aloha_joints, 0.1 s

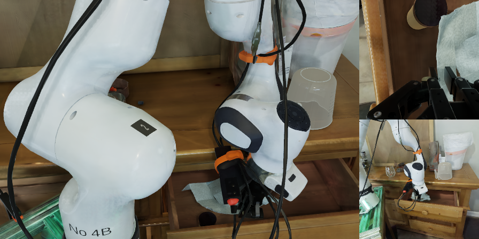R joints 15 31 -12 -144 81 160 -38, 370 -4 -147, 1 25 -97, 60 77 21, 17. Camera -187 -390 604, 54 60 -58, 74 -67 0
[0.263, 0.537, -0.217, -2.519, 1.410, 2.794, -0.656, 0.20]

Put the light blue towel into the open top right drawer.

[0.267, 0.522, -0.223, -2.529, 1.394, 2.792, -0.642, 0.27]
